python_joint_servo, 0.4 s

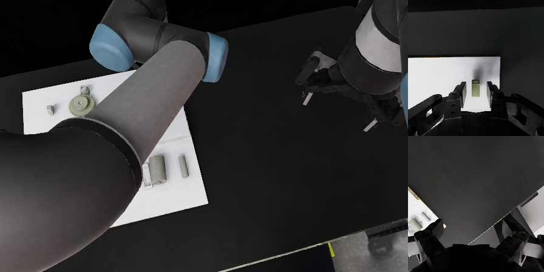R joints -205 -117 116 -90 -89 17, 334 -251 306, 1 1 -100, -67 -74 -2, 85. L joints -213 -51 83 -122 -91 -31, 658 -22 42, 0 -1 -100, -3 -100 1, 31. Camera 149 4 760, 40 -11 -91, -26 -96 0
right.servo_j([-3.573, -2.034, 2.019, -1.565, -1.553, 0.304])
right.gripper.move(0.085)
left.servo_j([-3.721, -0.889, 1.448, -2.130, -1.581, -0.546])
left.gripper.move(0.031)

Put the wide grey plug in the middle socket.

left.servo_j([-3.721, -0.888, 1.454, -2.133, -1.576, -0.547])
left.gripper.move(0.000)
